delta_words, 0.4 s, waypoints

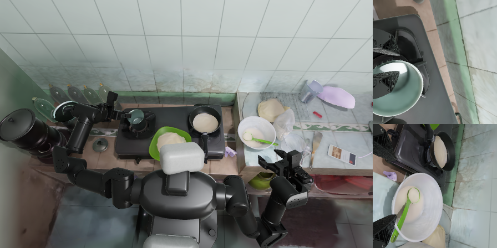R 424 1008 372, -28 57 77, 94 1 33, 92. L -384 1115 677, 35 81 48, 90 -13 -42, 28. Camera 1395, 0 88 48, 100 0 0

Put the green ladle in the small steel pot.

L left 19 up 41 near 52 tipaway 0 open 11
